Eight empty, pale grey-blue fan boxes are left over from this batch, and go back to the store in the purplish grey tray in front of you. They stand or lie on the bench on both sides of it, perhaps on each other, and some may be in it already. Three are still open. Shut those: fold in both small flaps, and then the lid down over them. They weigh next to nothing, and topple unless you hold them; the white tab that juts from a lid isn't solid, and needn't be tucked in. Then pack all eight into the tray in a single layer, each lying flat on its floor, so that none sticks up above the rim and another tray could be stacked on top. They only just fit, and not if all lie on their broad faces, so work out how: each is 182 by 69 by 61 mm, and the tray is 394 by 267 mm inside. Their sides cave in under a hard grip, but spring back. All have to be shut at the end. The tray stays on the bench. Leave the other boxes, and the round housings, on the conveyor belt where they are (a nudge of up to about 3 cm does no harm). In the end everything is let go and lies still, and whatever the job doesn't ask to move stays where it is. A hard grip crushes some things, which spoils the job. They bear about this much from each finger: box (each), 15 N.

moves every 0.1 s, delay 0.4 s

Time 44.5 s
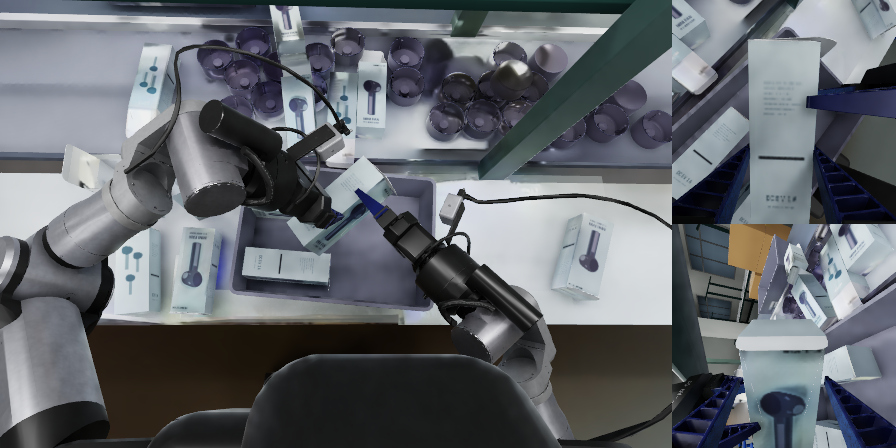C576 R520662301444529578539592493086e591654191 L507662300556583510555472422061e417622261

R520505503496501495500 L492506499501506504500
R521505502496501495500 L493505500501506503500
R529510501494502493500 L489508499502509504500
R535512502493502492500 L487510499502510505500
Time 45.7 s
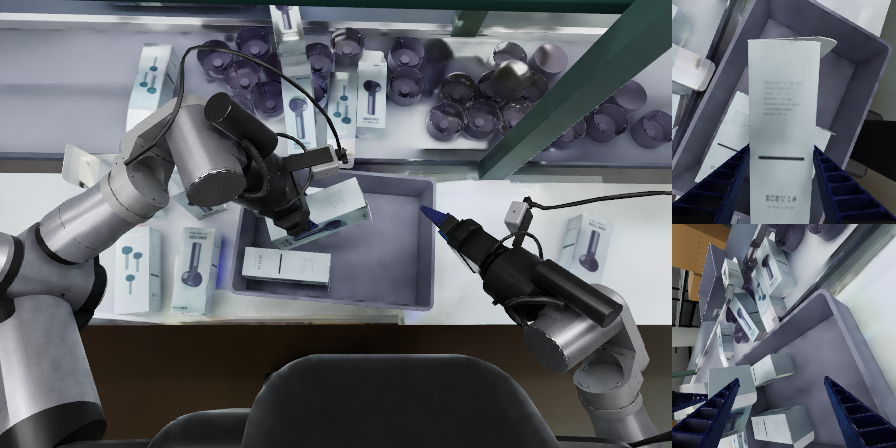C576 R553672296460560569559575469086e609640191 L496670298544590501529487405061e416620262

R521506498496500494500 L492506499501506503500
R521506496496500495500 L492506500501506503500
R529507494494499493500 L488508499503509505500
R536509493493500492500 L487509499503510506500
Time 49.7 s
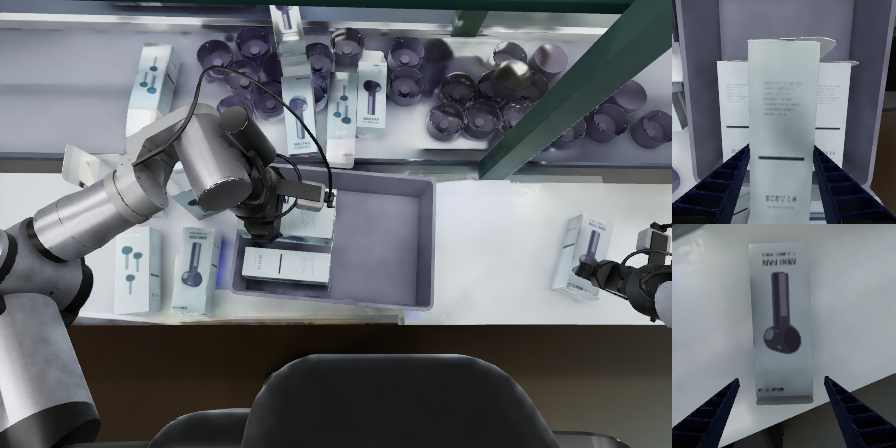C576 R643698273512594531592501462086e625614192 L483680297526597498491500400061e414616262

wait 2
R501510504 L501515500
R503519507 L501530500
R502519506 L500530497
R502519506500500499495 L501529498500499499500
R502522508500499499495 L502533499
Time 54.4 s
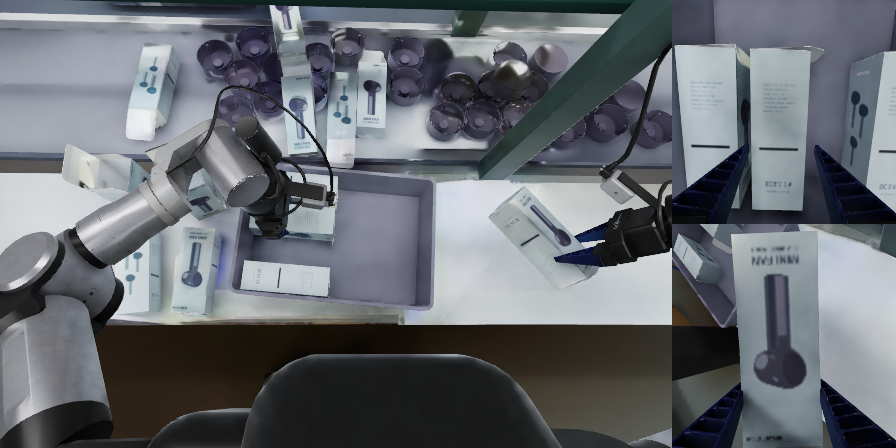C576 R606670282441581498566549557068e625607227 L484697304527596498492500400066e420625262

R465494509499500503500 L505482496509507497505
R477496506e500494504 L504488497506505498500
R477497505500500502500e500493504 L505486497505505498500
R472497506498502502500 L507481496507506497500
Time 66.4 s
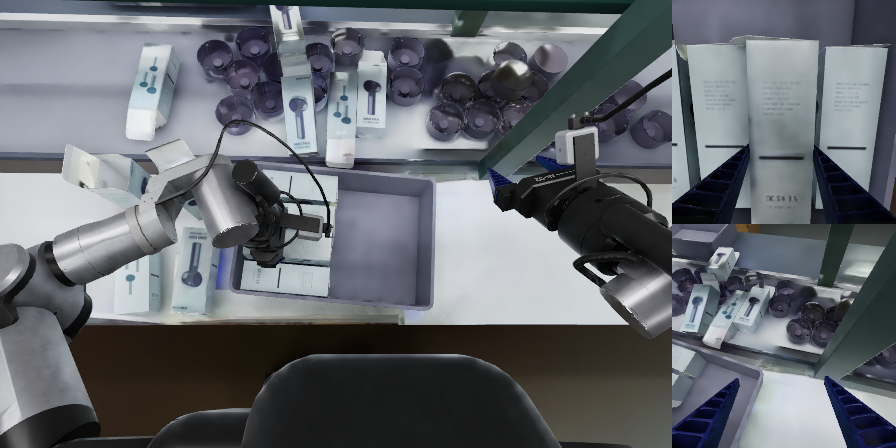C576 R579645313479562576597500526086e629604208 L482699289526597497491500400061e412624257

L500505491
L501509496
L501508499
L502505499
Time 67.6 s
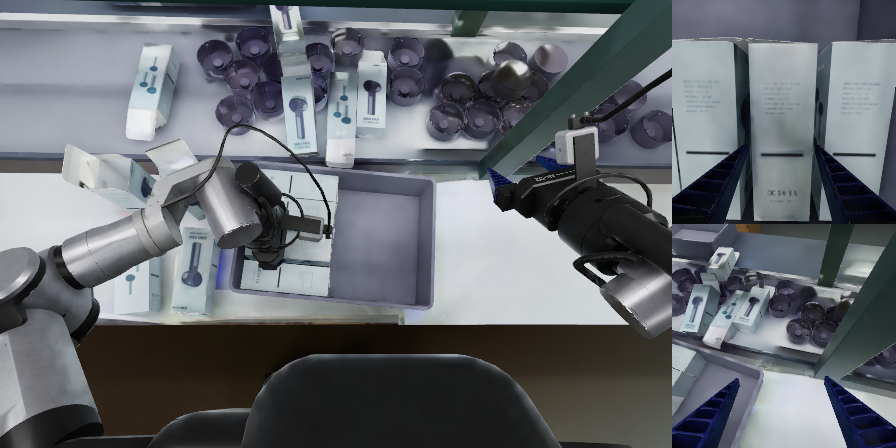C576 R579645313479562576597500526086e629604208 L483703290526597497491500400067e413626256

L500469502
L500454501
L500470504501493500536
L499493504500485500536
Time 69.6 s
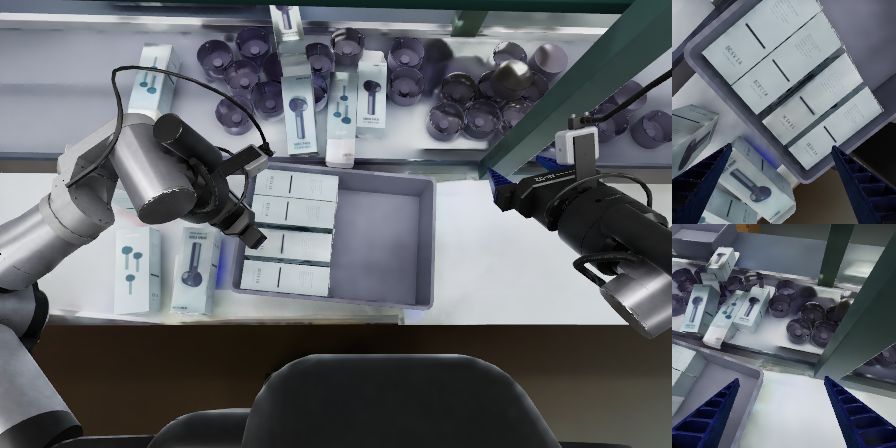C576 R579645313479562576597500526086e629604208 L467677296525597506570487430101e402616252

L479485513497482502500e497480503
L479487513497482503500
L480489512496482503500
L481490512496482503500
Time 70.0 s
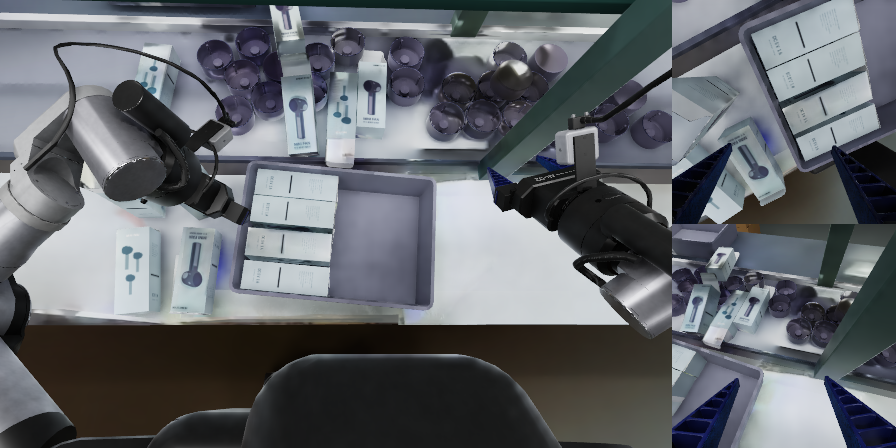C576 R579645313479562576597500526086e629604208 L456669300521598507588485456101e400610252

L482491512497482503500e502485505
L483492512497483503500e503483505
L481493513497483504500
L483495512497483504500
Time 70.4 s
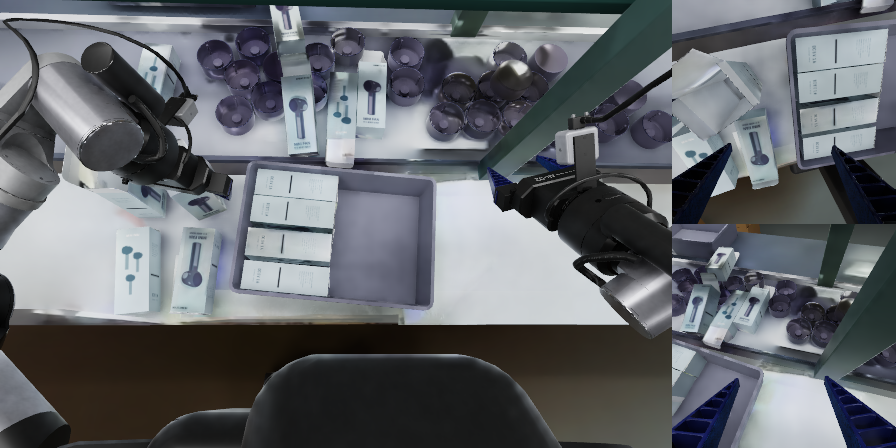C576 R579645313479562576597500526086e629604208 L448663306515599507598487482101e400604254

L491498508498490502500
L493499506498491502500
L491499507498489503500e505488505
L492498507498490503500e505485505
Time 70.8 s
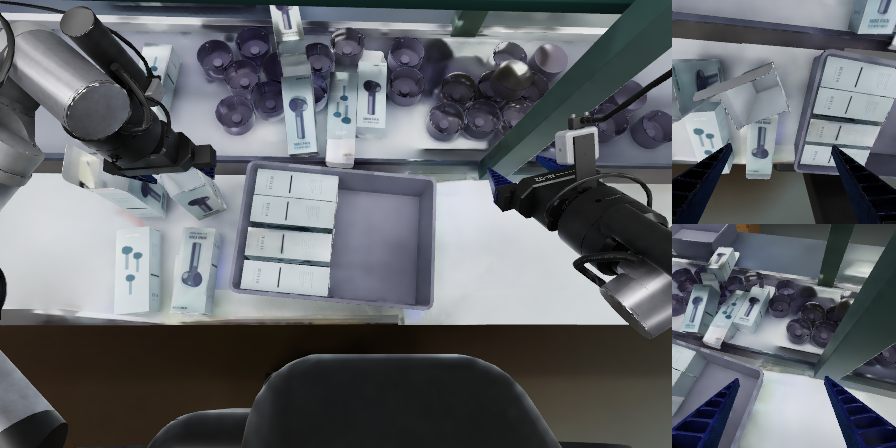C576 R579645313479562576597500526086e629604208 L441660311508600505599491509101e401599256

L493498505499494502500
L496500504499495501500
L496501504499494501500
L495500504499494502500
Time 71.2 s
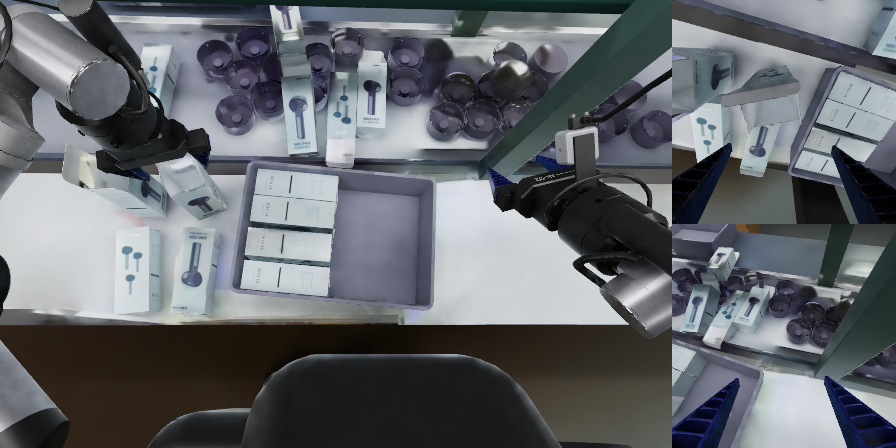C576 R579645313479562576597500526086e629604208 L438660314504600503597495524101e404597258

L495500504499494502500e504491503
L497500504499495501500e504489503
L494499505499495502500
L496500503500496501500
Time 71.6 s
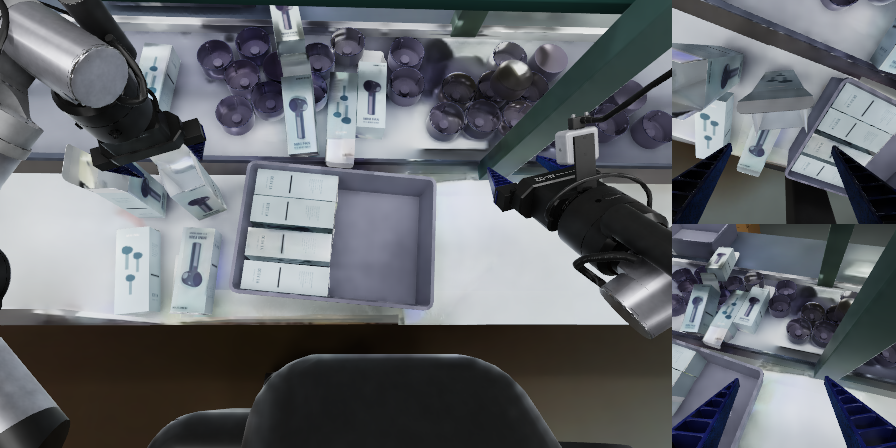C576 R579645313479562576597500526086e629604208 L436660315502600502595497532101e405595260

hold
hold
hold
hold
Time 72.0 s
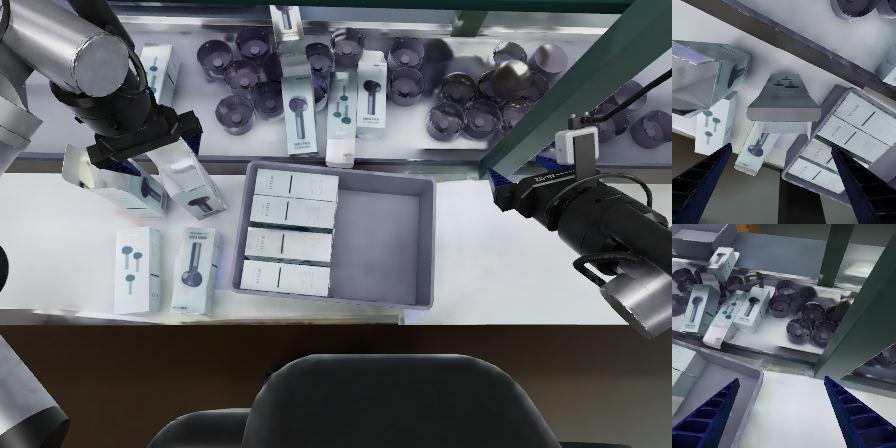C576 R579645313479562576597500526086e629604208 L434659317500600501592500540101e407592261

R487502500501492497495 L500515500
R473503500502485494495 L501529500
R470504500501483494494 L501536498499500500495
R470504499501482494495 L501536498499500500495
R473503500501482494500 L500536499499500500494
R473503499501483494500 L500536499499500500494
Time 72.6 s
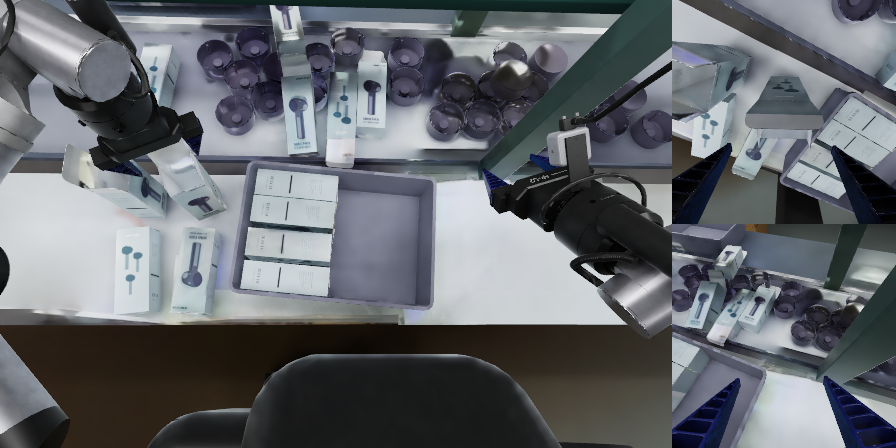C576 R576645313477561576595498531084e629604208 L434661318500600502591500541101e407593261

R475502499501483493500 L500521499499500500494
R474502498500482494500 L500506498499500500494
R476501499501483494500 L500500500500500500494
R476501498501483494500 L500500500500501500494
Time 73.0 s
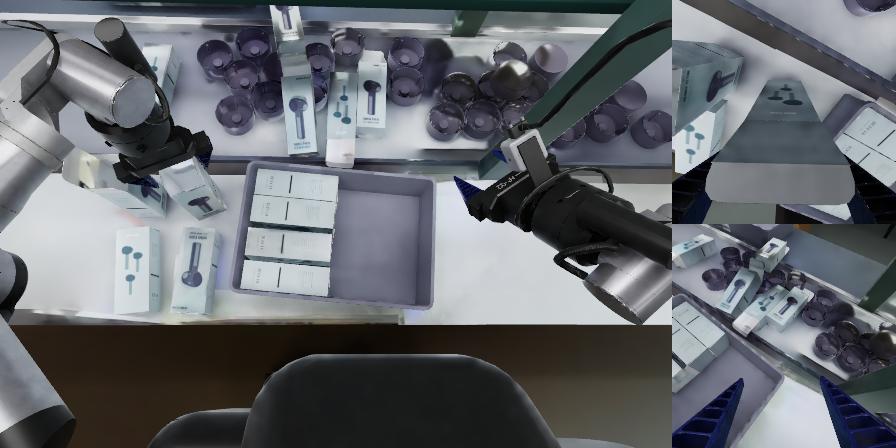C576 R562647313461563567581488558077e629599216 L434678318500600501591500541094e407600261

R476501497501483494500 L500500500500501500494
R477501497501483494500 L500500500500500500494
R476501496500483494500 L500500500500500500494
R477500497500483494500 L500500500500500500494
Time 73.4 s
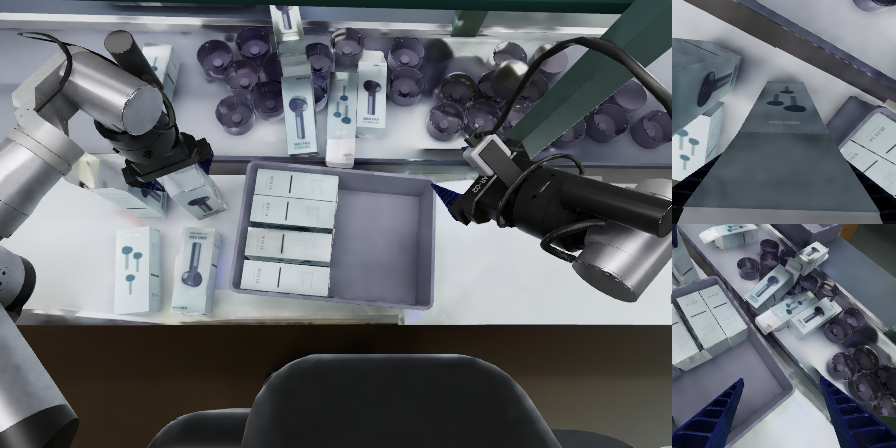C576 R550648312450566556561480577077e627599224 L434682317500600500591500541085e408602261

R477500498501483494500 L500500500500500500494
R477501498501483494500 L500500500500500500494
R477502497500482494500 L500500500500500500494
R477502497500483494500 L500500500500500500494
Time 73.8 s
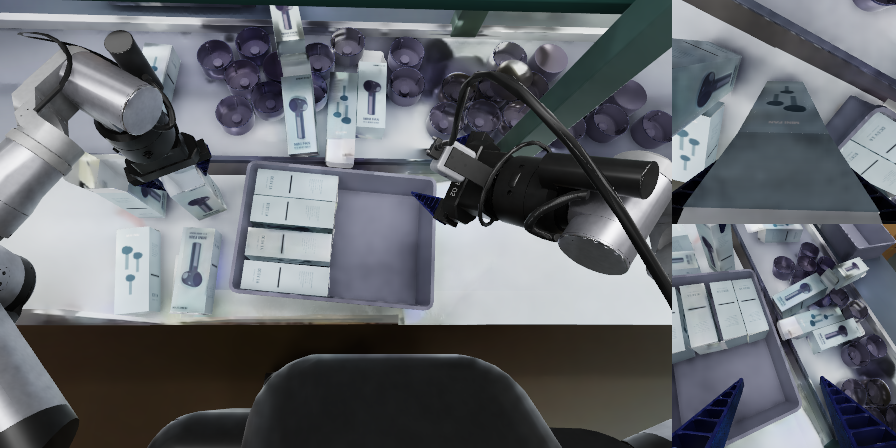C576 R540648310443571542536475590077e623603234 L434682317500600500591500540077e408602261

R477501498501483494500 L500500500500500500494
R477502497501482494500 L500500500500500500495
R477502498501483494500 L500486500500500500495
R477503498501483494500 L500472500500500500507
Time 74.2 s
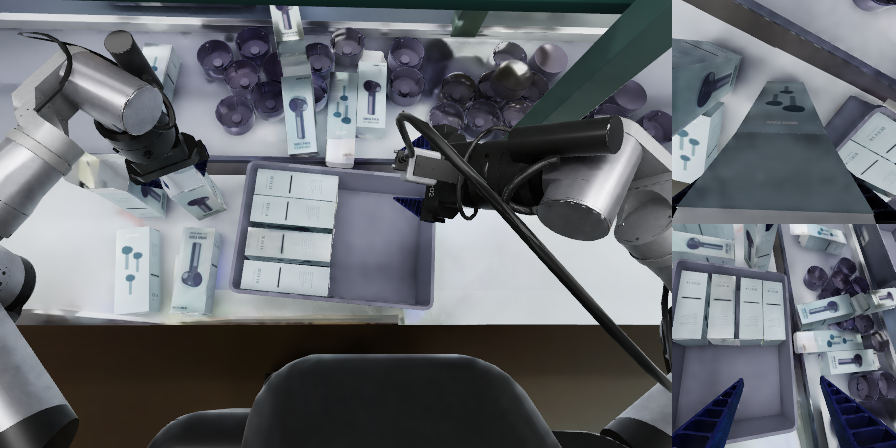C576 R530649308441576527508472596077e616606245 L434682317500600500591500540069e408602261

R487502499500491496500 L501463502505502495500
R497501501 L501463502509504489500
L499478501507502492500
L503482500506503491500
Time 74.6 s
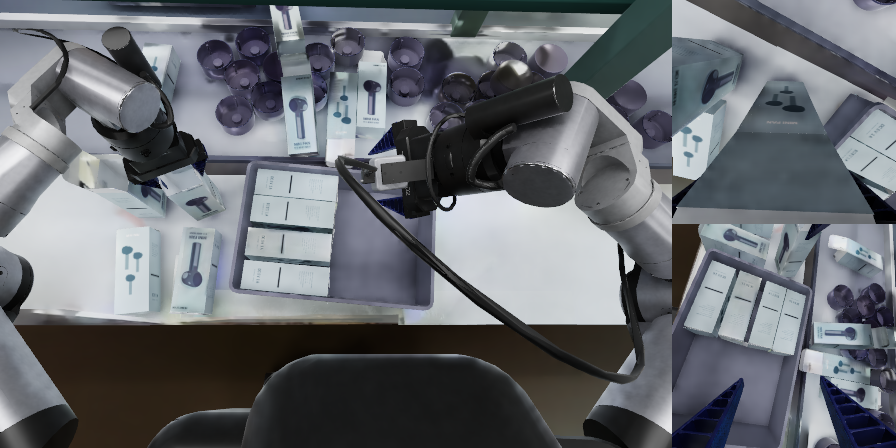C576 R520649307442581513480470593077e608608256 L434678317499600500591501540069e407600261

L509476500508505487500
L510473503510504486500
L515478501509505485500
L518483501508505485500
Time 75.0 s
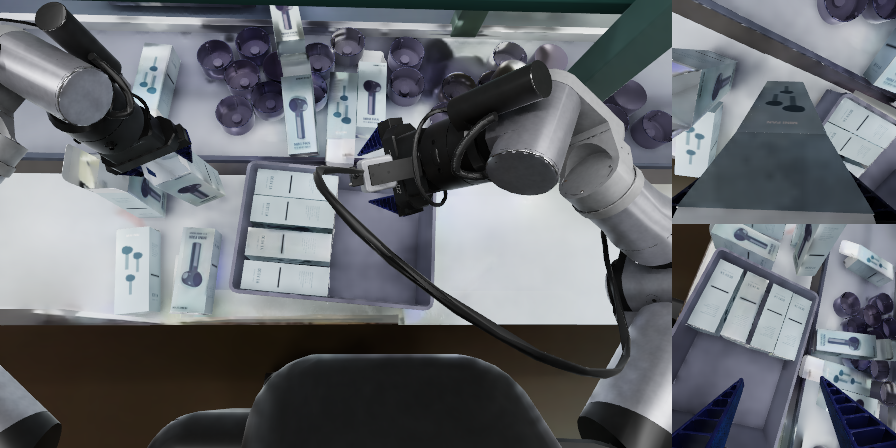C576 R518650307443582510475471592077e604607259 L434666318512599509592486536069e400595254

L521486502508505485500
L526490500507505484500
L528493500507505484500
Re499505500 L531498499507505485500
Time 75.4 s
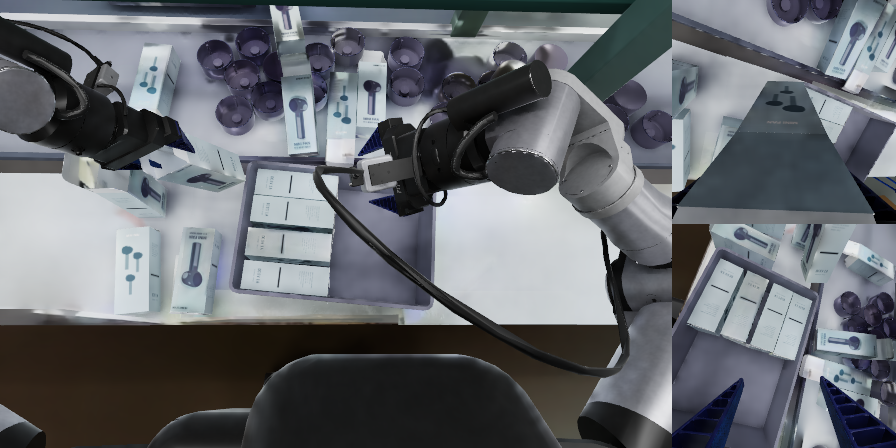C576 R518650307444582510475471592077e604607259 L440656318534592520589462526069e393593246

Re499505500 L534500497507505485500
L536503495506505485500e498526493
L536505494506504486500e500529494
L525504495505503490500
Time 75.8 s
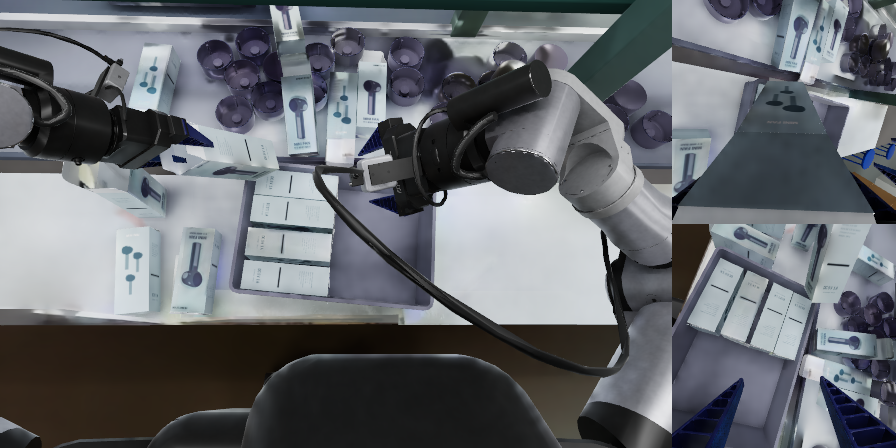C576 R518650307444582510475471592077e604607259 L451651319556579526579440514069e390596242

L525505493504503491500
L531506493505503489500
L530507491504503489500
L528507489505502490500
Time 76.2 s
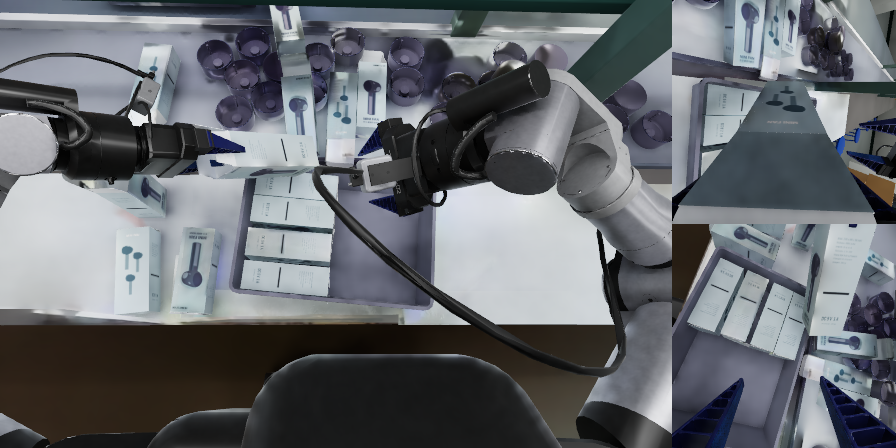C576 R518650307444582510475471592077e604608259 L465653317572563529565424503069e390605239

L530507487506502490500
L530508485505502490500
L518504492503501494500
L514503492502500495500
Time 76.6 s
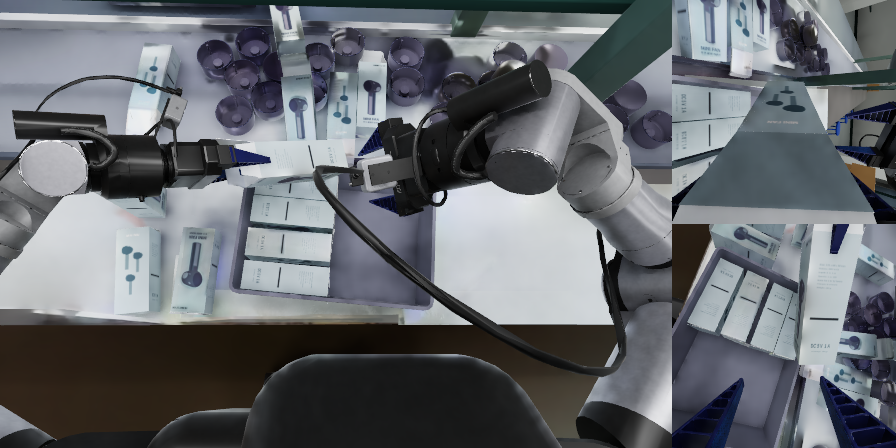C576 R518650307444582510475471592077e604608259 L477655314582550530553416494069e391613237

L514503491504500495500
L514505489503501496500
L511503493502500496500
L509502494502500497500
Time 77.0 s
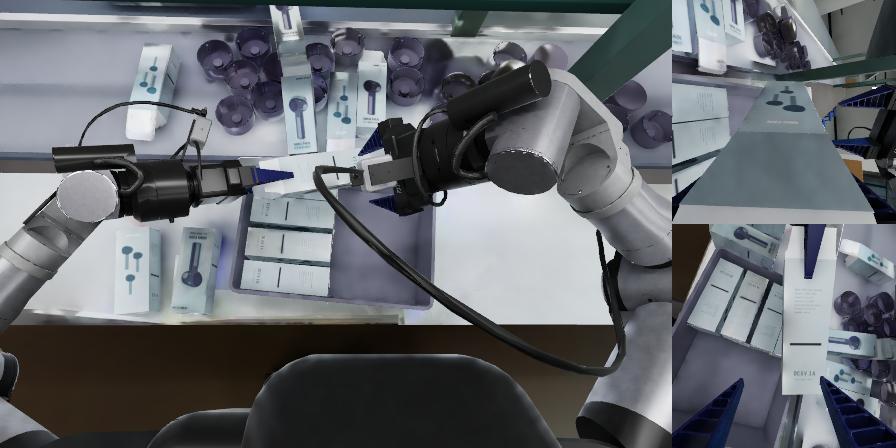C576 R518650307444582510475471592077e604608259 L487658310587538531544411487069e392622234

L507502495502500498500
L506501496
L505501496501500498500
L505501496e504510495
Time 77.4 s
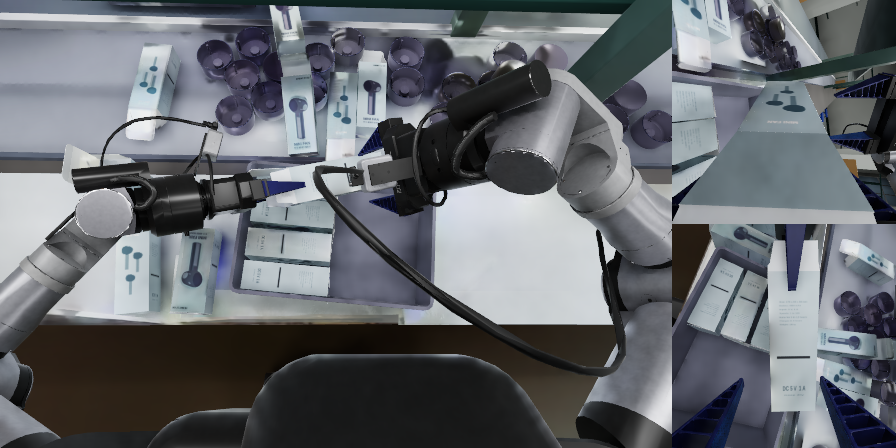C576 R518650307444582510475471592077e604608259 L492659306589532532538409484069e394627231

L505501497501500498500
L505499497
L503500497
L502500499
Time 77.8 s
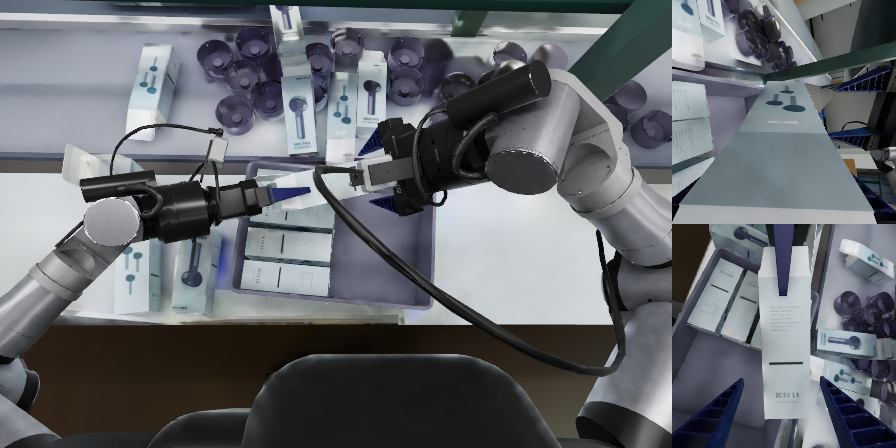C576 R518650307444582510475471592077e604608259 L494660305590529533536409482069e394629229

hold
hold
hold
hold
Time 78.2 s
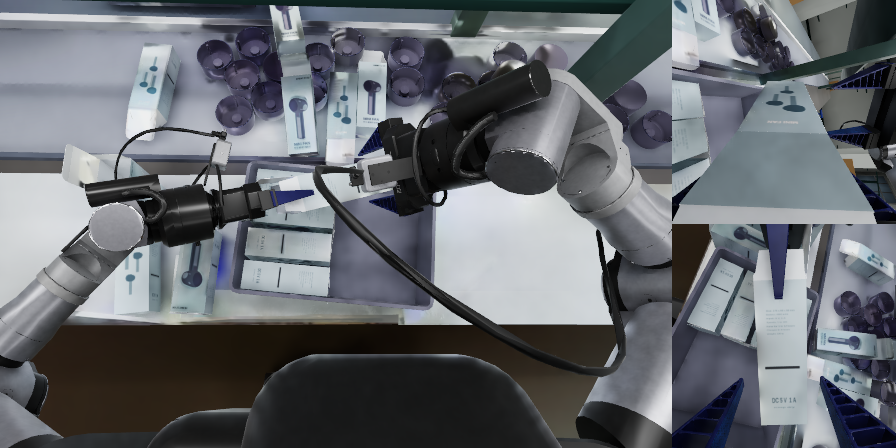C576 R518650307444582510475471592077e603609259 L495660304590528533535408480069e395632228

R493510501
R486520502
R483525500500500500495
R483525501500500500495
R490515499499499500494
R498505499499500500494
R500500500500500500494
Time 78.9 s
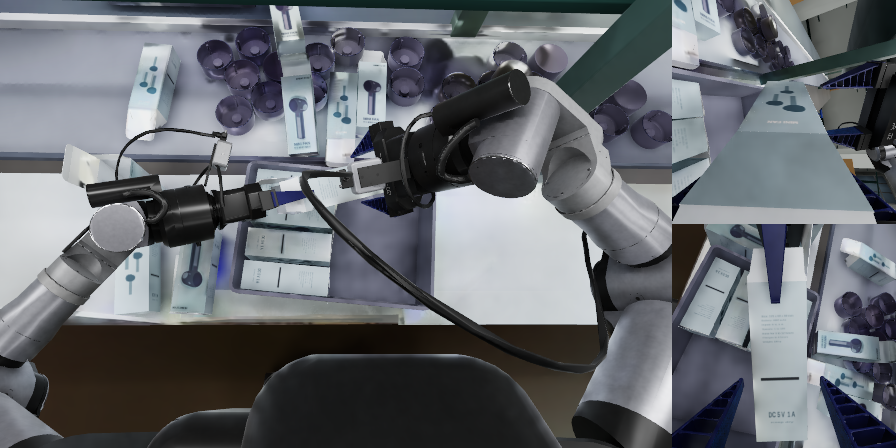C576 R514655308444582511475471592076e601611260 L495660304590528533535408481069e395632228

R500500500500500500494
R500500500500500500494
R500500500500500500494
R500500500500500500494
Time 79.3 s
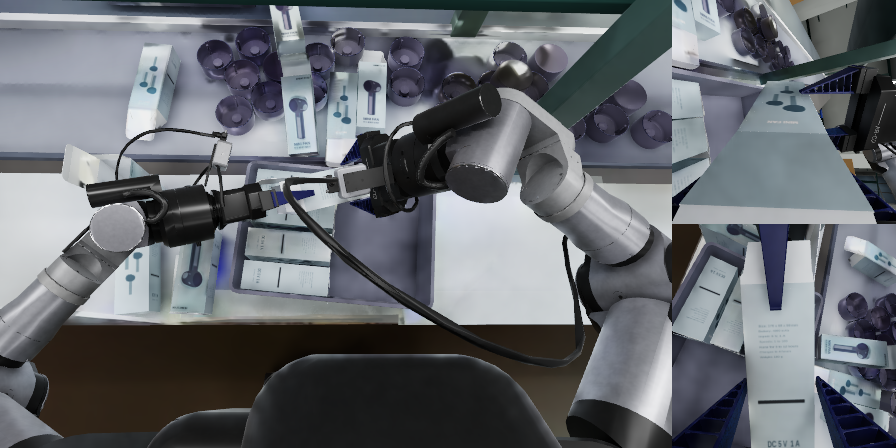C576 R511660308444582510475471592067e599614261 L495660304590528533535408481069e395632228

R500500500500500500494
R500500500500500500495
R500500500500500500507
L500500499500500499514
